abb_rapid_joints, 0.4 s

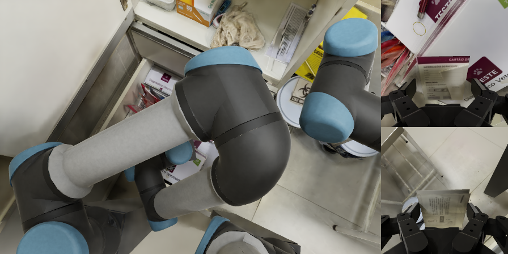R joints -198 -90 130 -123 -120 138, 354 -336 127, -26 -44 -86, -47 84 -29, 71. L joints -239 -21 144 -203 -77 9, 288 122 -249, 11 26 -96, -93 -32 -20, 85. Camera 151 2 758, 23 4 -97, 17 -99 0
T_ROB_R: MoveAbsJ [-198.0,-90.4,130.3,-122.6,-119.9,138.5], vmax, fine, tool0;
T_ROB_R: g_MoveTo 71.4;
T_ROB_L: MoveAbsJ [-238.9,-21.2,144.2,-203.3,-76.8,9.2], vmax, fine, tool0;
T_ROB_L: g_MoveTo 84.8;

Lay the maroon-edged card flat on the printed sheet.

T_ROB_R: g_MoveTo 60.0;
T_ROB_L: MoveAbsJ [-238.6,-20.6,143.4,-203.3,-76.9,9.3], vmax, fine, tool0;
T_ROB_L: g_MoveTo 84.7;
